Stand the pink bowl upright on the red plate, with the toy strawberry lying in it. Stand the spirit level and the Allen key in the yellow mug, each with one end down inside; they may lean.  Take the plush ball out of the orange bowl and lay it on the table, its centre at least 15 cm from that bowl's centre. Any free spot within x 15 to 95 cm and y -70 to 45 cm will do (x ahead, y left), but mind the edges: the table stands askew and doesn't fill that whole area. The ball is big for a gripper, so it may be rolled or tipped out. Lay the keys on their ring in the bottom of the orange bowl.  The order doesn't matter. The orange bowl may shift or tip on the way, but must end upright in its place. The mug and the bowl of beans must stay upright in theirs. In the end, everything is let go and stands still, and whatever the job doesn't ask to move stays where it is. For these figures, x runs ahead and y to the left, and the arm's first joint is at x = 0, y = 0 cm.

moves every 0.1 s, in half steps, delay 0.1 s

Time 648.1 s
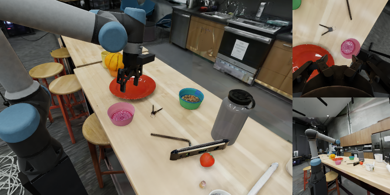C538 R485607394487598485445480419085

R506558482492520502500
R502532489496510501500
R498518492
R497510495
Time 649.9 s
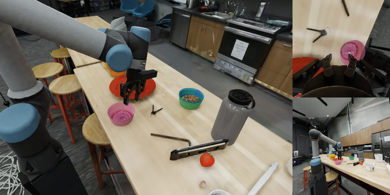C538 R486620390484597482436476427045

R494540493500500500495
R494534493500500500495
R495526495
R497520497
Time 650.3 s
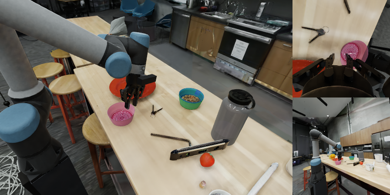C538 R485624390484597482436476427040

R497514497
R500508498
R500506498500500500460
R500502498500500500460
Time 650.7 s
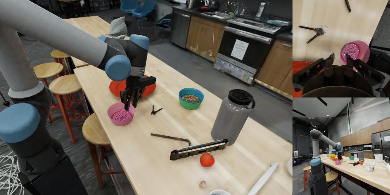C538 R485626389484597482436476427040

R500502500500500500460
hold
R500500500500500500472
R500500500500500500486
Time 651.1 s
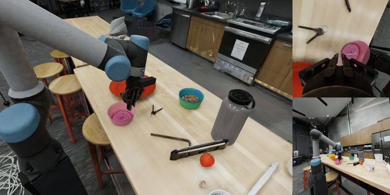C538 R485626389484597482436476427008

hold
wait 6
R499478504
R500458510500504500497
R506434534500512500497
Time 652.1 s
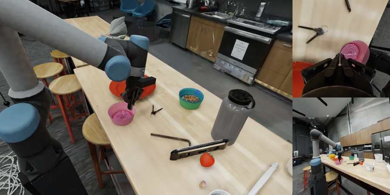C538 R485626389484597482436476427003

R512416557502520500497
R515414570501522498497
R514418577501524498497
R513438561501518498497
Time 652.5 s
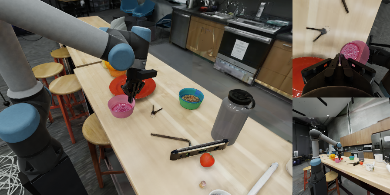C538 R486618394482597483431476431003

R508458543501512498497
R504476526502508500497
R504486516
R502492510
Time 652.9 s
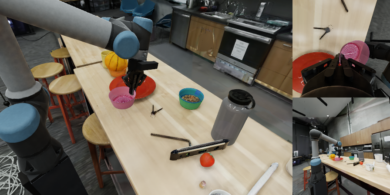C538 R487612399482597485427476436003

R502494508
R501496506
R501498504
hold
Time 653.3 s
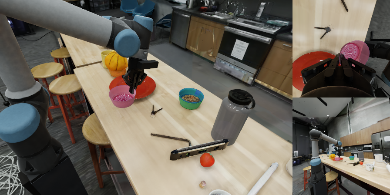C538 R487611400482597485426477436003

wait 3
R504502509500502500497
R518504539500510498497
R534508582500522498497
R548514630500534498497
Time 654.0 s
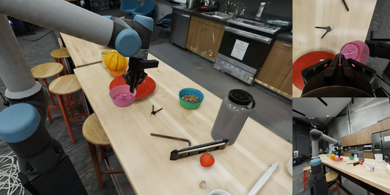C538 R488611402482597486426477437003

R556524674500546500497
R554534705500552500497
R545542713500554502497
R532544700499550502497
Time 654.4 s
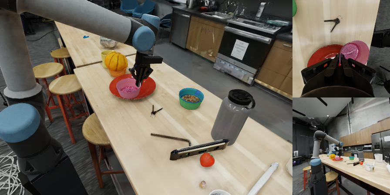C538 R494614421480597489416477451003

R520540660499540502497
R510528609499528502497
R505518565499516502497
R502510534500508502497
